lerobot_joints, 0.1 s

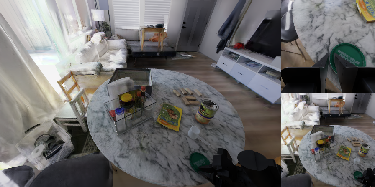R joints 16 93 38 10 0 0, 375 108 29, 68 20 -71, 28 -96 0, 12. Camera 430 393 517, 60 -51 -62, -63 -78 3
{"j1.pos": 16.0, "j2.pos": 92.7, "j3.pos": 37.6, "j4.pos": 9.9, "j5.pos": -0.1, "j6.pos": 0.0, "grip.pos": 14}

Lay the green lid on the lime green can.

{"j1.pos": 16.0, "j2.pos": 93.5, "j3.pos": 37.1, "j4.pos": 11.1, "j5.pos": -0.1, "j6.pos": 0.0, "grip.pos": 25}
